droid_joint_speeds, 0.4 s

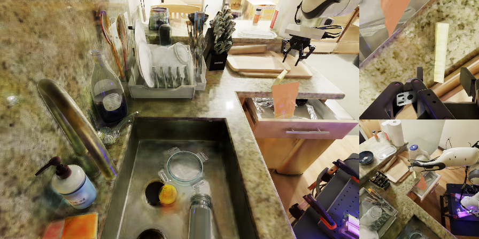R joints -29 28 2 -94 -3 123 51, 603 -316 130, 0 -4 -100, 98 22 0, 54. Camera 267 618 494, 58 -44 -68, -59 -81 2

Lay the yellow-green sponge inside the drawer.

[-0.02, 0.07, -0.01, 0.10, 0.01, -0.03, -0.02, 0.40]
